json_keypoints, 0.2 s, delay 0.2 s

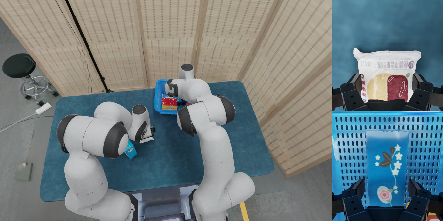R 658 -183 45, 0 -1 -100, -99 11 0, 64. L 412 90 23, 0 0 -100, -24 97 0, 66. Camera -94 -15 1181, 51 -3 -86, -7 -100 0
{"right": {"points": [658.2, -181.9, 165.0, 699.3, -187.4, 44.9, 616.3, -177.9, 45.1]}, "left": {"points": [412.2, 90.2, 143.4, 401.7, 131.5, 23.3, 422.3, 48.1, 23.5]}}

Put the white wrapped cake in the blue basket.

{"right": {"points": [659.2, -182.1, 205.9, 700.5, -187.9, 85.7, 616.6, -178.2, 86.1]}, "left": {"points": [417.1, 85.6, 184.4, 406.5, 127.2, 64.4, 427.1, 43.7, 64.4]}}
